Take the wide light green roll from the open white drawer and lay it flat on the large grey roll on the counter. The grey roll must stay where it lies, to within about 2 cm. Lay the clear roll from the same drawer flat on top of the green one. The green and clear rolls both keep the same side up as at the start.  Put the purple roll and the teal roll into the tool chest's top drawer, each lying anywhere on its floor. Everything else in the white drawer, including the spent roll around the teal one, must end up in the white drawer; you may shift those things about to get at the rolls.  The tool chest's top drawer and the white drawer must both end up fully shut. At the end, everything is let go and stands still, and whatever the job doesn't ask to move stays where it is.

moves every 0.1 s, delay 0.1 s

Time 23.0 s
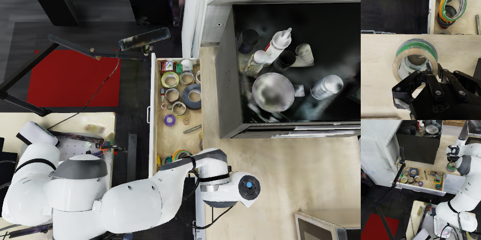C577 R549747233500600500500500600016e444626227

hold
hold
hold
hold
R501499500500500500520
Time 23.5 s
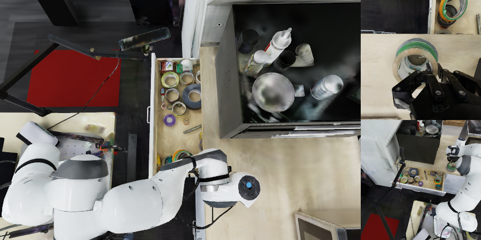C577 R550747233500600500500500600016e444627227

R500498500500500500520
R500499500500500500519
R499500500500500501511
hold
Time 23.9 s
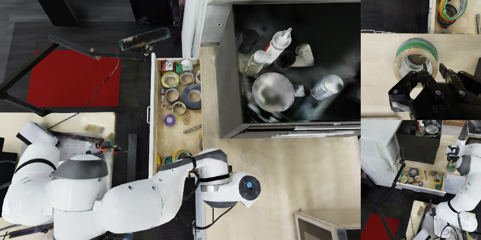C577 R550746233499600500500500600035e444627227

hold
hold
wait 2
R500481501
R500462501
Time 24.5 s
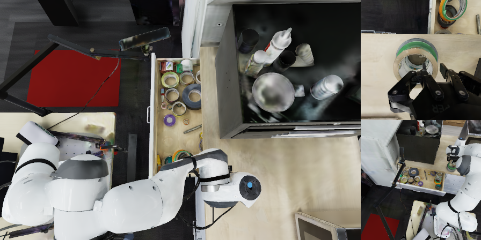C577 R550745233499600500500500600035e443625227

R507452506507503497493
R514459511514505495493
R519476511518506494500
R521481513518506494500
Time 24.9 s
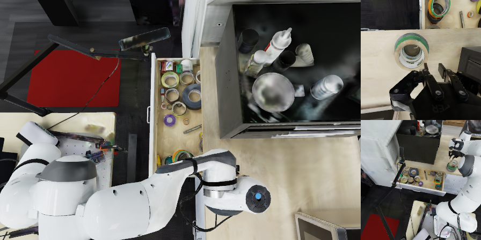C577 R555728236506599515506484599028e439622225

R521482517517506493500
R521482515517506493500
R521481514518506493500
R522481514519506493500
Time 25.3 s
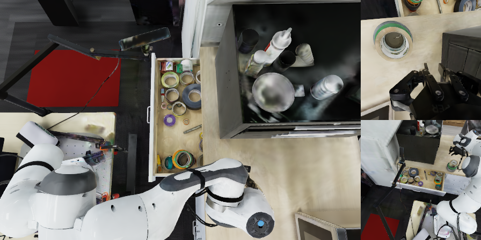C577 R564720243518591538512459591028e439623220

R522481514518506493500
R521481515518506493500
R522480515518507493500
R522480514518507493500
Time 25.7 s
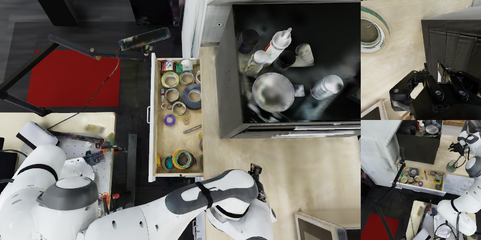C577 R574712249531575558515436575028e440627214

R522480514517506493500
R521480514518506493500
R522480514518506493500
R522479513518507493500
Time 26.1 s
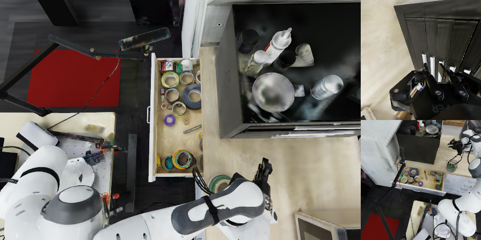C577 R583704254543555572514418555028e442632209

R522479513518507493500
R522479514517507493500
R522480513517507493500
R522478513518507493500
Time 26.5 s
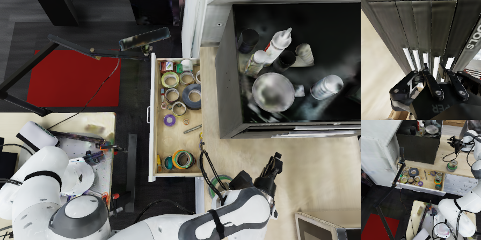C577 R592695260555531578511405531028e445639205

R522478512518507492500
R522479511518507492500
R519482510515506494500
R515485509512505495500
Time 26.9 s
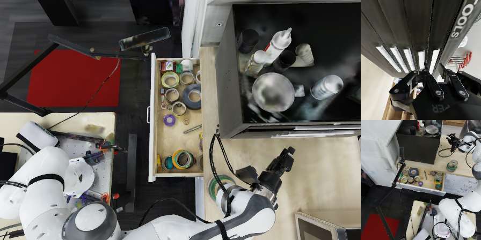C577 R600688265564506577503400505028e448648203

R508490504506503497500
R503496501
R500498499
R500497499
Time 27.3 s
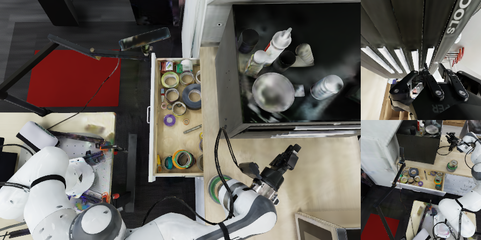C577 R602686266566500575500400500028e450653203

R500498500
hold
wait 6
R504500512
R507500522
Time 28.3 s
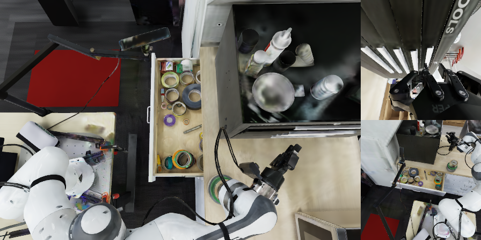C577 R602685267565500576500400500028e451653204

R509501523
R509501516
R507500510
R506501512
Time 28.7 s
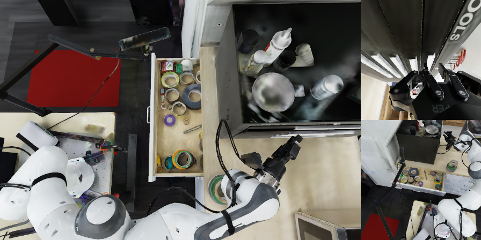C577 R605685275566500575500400500028e453654208

R506501513
R505501509
R504500506
R503501503
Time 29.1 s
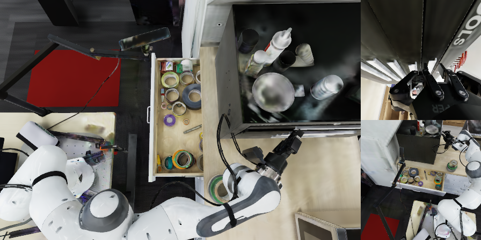C577 R606685280566500575500400500028e455656211

R504501505
R504501506
R504501506
R503501503
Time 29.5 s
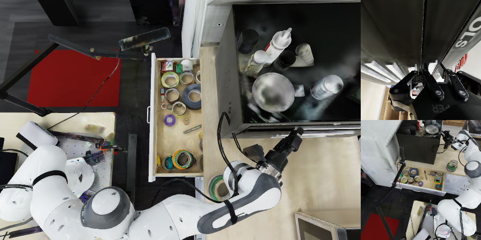C577 R607685282566500575500400500028e455656213

R502500501
R501501500500500500472
R501501501500500500472
R501501501500500500476
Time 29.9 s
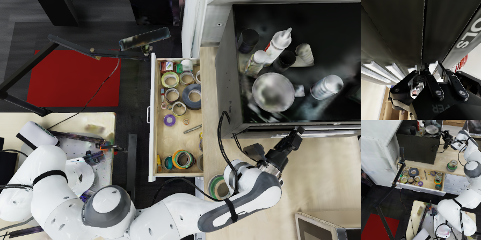C577 R607685282566500575500400500021e455656213

R501500501500500500480
R501500501500500500480
R501500501500500500480
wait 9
R502500493
R502500485
R502500473
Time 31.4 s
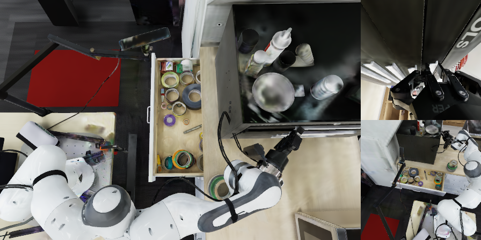C577 R608685281565500576500400500021e455656212

R502500463
R502500458
R502500459
R502500461
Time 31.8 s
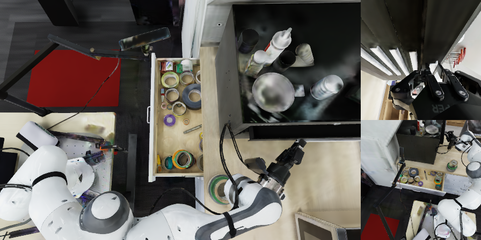C577 R608685267565500576500400500021e454656208

R502500461
R502500460
R502500459
R502500461
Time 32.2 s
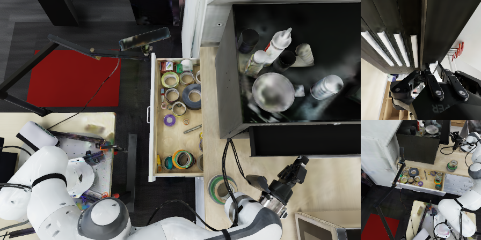C577 R608685252565500576500400500021e452657204

R501500465
R501500475
R501500480
R501500483
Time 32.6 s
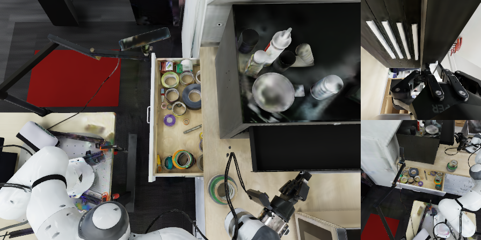C577 R608685242565500576500400500021e451658202

R501500482
R501500483
R501500486
R501500489
